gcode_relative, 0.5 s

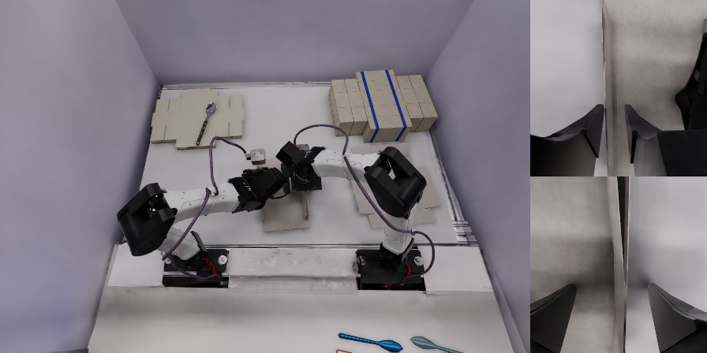R 249 -38 18, 31 3 -95, 10 -100 0, 75. L 230 99 79, 73 0 -69, 9 -99 10, 24. Camera -195 47 964, 46 4 -88, 1 -100 -4

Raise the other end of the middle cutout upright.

T1 G91 G1 X1.7 Y-6.8 Z22.9 A-1.3 B-2.8 C-0.4 S35.3
T2 G91 G1 X-0.6 Y1.5 Z-12.9 A2.1 B-0.5 C0.1 S60.1
